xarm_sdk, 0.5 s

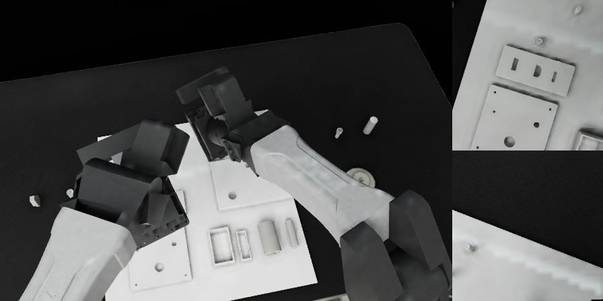R 515 -61 60, 61 23 -76, 35 -94 0, 32. L 330 66 158, 33 9 -94, 26 -97 0, 43. Camera 145 -1 763, 44 -10 -89, -22 -98 0
right.set_servo_cartesian([514.8, -60.7, 59.5, -180.0, -40.6, 20.4])
right.set_gripper_position(363)
left.set_servo_cartesian([330.5, 66.3, 158.1, -179.9, -20.0, 15.1])
left.set_gripper_position(495)

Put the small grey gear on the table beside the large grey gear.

right.set_servo_cartesian([525.6, -57.0, 35.6, -179.6, -39.7, 19.6])
right.set_gripper_position(361)
left.set_gripper_position(487)
